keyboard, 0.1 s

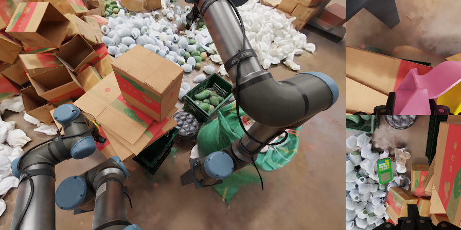R 112 403 715, -26 95 17, -54 0 -84, 0. L -325 780 249, 0 100 0, -90 0 44, 40. Camera 1569, 8 87 48, 100 -9 0

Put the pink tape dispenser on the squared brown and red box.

L> r6 x40
